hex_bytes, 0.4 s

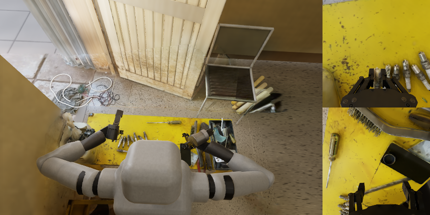R 189 1140 318, -10 98 19, 45 22 -87, 71. L -275 1194 403, -11 94 33, 98 17 -14, 14. Camera 1284, 2 90 44, 100 -2 0

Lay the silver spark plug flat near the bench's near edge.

80080080080080080001B5B98EB7A17E8727494FFF
